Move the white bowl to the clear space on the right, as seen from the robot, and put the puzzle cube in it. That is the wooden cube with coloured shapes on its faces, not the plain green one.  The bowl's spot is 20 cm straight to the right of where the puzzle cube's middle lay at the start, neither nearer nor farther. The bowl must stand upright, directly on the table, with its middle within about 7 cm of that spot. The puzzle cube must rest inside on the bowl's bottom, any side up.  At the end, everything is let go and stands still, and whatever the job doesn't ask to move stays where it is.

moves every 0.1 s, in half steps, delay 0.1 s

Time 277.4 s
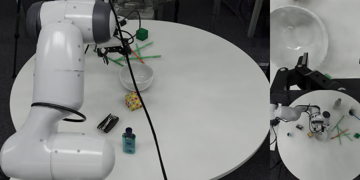C540 R475707534521598495404521520088e454598426

hold
hold
hold
hold
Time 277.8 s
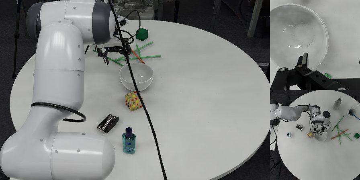C540 R476707535522598496404522520088e454598426

hold
R505520490500500500465
R511534483500500500465
R513546481500500500467
R509538483502500502477
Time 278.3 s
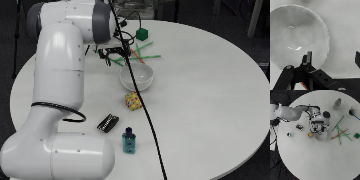C540 R476710534522597495405523520071e454599426

R507534488502500502486
R505528490
R505524492
R505524492
